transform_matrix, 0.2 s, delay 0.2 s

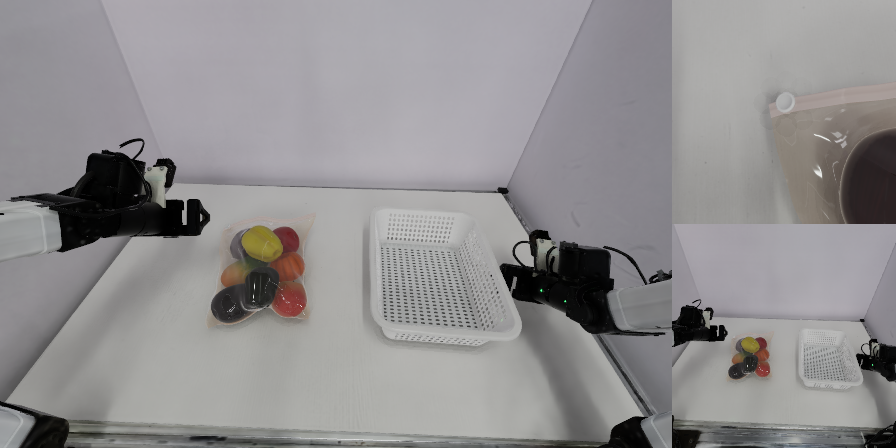R 369 -402 45, 79 3 -61, 5 99 11, 95. L 399 325 174, 77 -11 -63, -6 -99 10, 95. Camera -89 6 591, 76 0 -66, 2 -100 1
right matrix: -0.612 0.047 0.789 0.369 0.119 0.992 0.033 -0.402 -0.782 0.114 -0.613 0.045; gripper: 0.095
left matrix: 0.639 -0.061 0.767 0.399 0.041 -0.993 -0.113 0.325 0.768 0.104 -0.632 0.174; gripper: 0.095

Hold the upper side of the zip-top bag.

left matrix: 0.905 0.050 0.423 0.370 0.068 -0.997 -0.027 0.275 0.421 0.054 -0.906 0.164
